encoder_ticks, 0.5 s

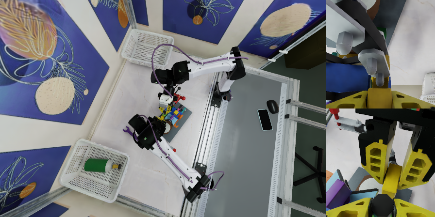R joints 24 104 93 -50 -55 -57, 329 -11 223, -8 85 -51, 100 9 0, 14. L joints -26 116 114 -78 33 -109, 336 36 186, -12 -54 -84, 99 -17 -3, 16. Camera 293 115 847, 8 -22 -97, -95 -31 -1
2321,3231,3102,1477,1427,1405,14,1753,3372,3350,1156,2420,807,16

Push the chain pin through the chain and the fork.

2316,3232,3061,1523,1412,1398,0,1753,3372,3350,1155,2420,807,0
